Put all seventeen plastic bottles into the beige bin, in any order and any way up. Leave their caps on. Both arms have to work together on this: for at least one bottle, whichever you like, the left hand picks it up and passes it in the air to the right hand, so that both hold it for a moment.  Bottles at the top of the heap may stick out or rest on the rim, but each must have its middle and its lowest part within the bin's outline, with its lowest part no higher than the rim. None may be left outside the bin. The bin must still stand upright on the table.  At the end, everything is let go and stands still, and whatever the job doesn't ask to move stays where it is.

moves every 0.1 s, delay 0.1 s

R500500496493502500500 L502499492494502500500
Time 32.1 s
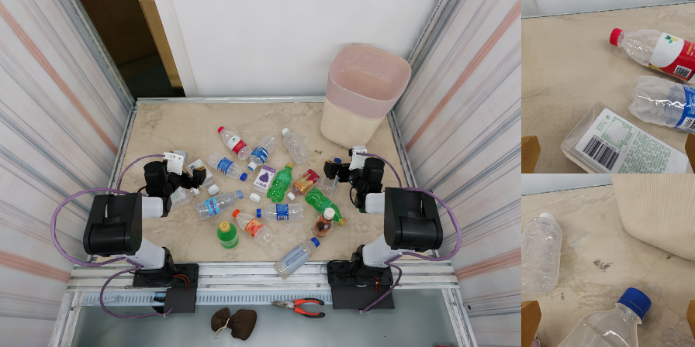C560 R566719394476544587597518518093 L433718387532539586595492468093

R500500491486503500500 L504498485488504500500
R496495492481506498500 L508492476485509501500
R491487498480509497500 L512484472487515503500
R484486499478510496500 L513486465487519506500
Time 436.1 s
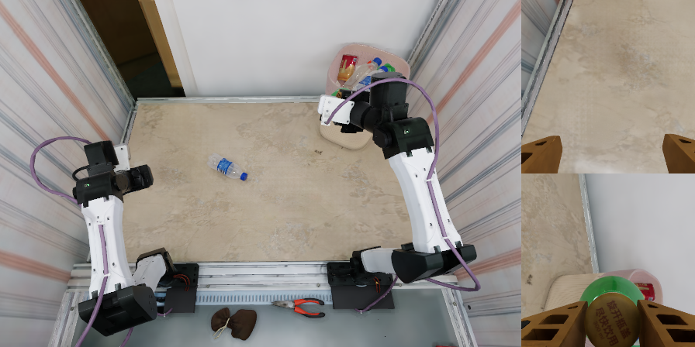C560 R546642388467548581515418555029 L403681352480581556595500533064

R503493501503501500500
R501500502
R500502501
R499502501
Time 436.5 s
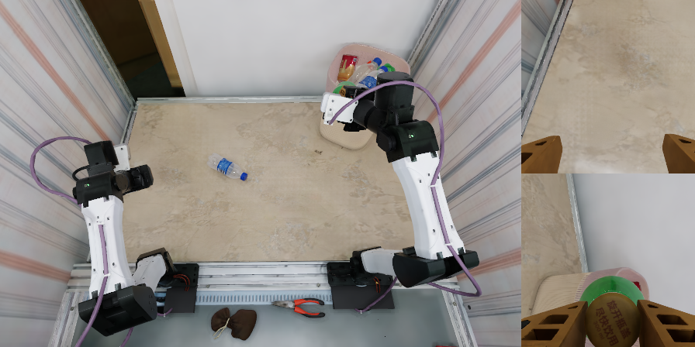C560 R547638387468544584515415550029 L403681352480581556595500533064

R499502501
R499502501
R499502501
R499502501
R499502501
R499502501
R499502501
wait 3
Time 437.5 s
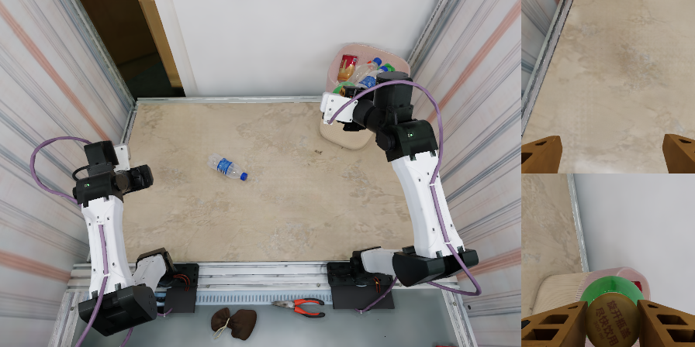C560 R547639388468544584515415551029 L403681352480581556595500533064

hold
R510489511506504501500
R520478523513507503500
R529477532516511503500
R533480535517512503500
R528489531513510503500
R529495532512510503500
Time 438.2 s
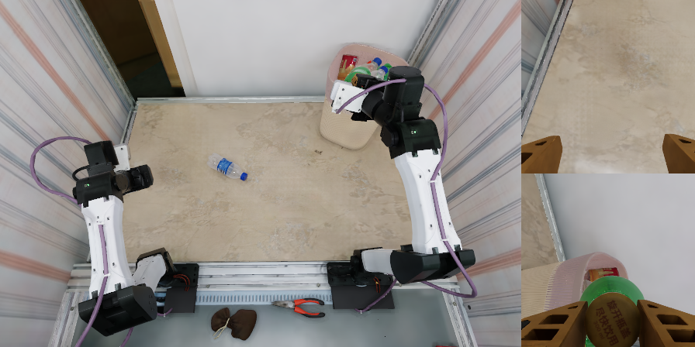C560 R556634396476533591522410538029 L403681352480581556595500533064

R530497533512511504500
R532498533512511504500
R533500534512512504500
R533502534512512505500
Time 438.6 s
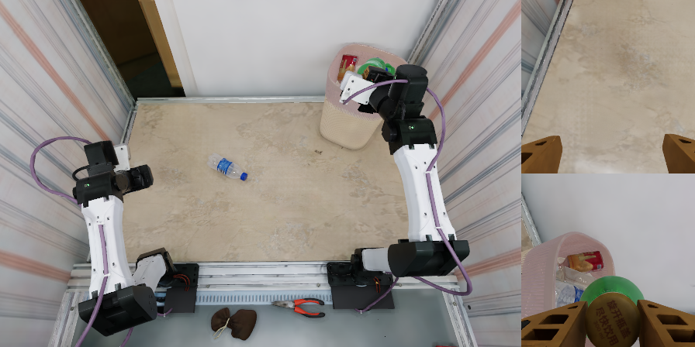C560 R566635406486525596527408528029 L403681352480581556595500533064

R531503531512511505500
R532505531512511505500
R532506531512512505500
R525503524510509504500
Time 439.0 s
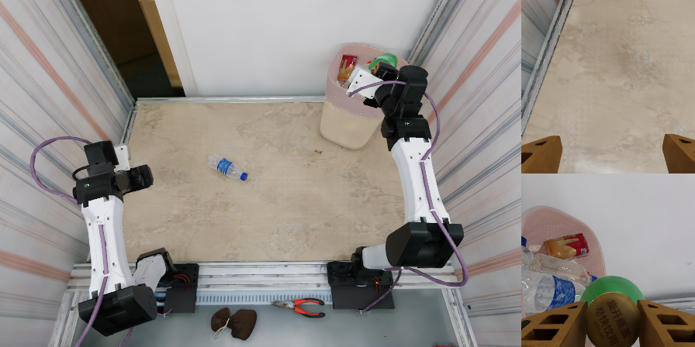C560 R576639416496517598533407518029 L403681352480581556595500533064

R523506522509509504500
R523508521509508504500
R523512522508508504500
R522516523506508505500
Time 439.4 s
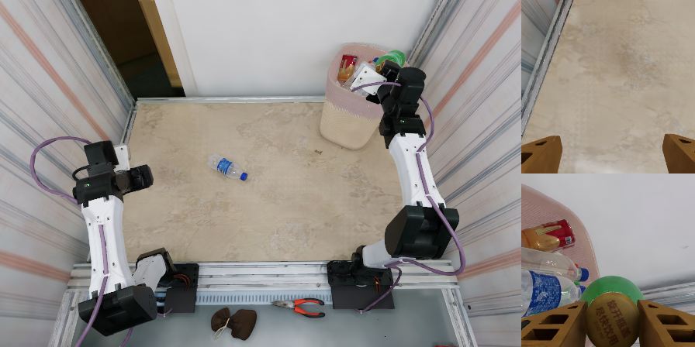C560 R583642423504512599536407509029 L403681352480581556595500533064

R517520519503506505500
R513523516501505505500
R510516509501503504523
R507510504501502503523
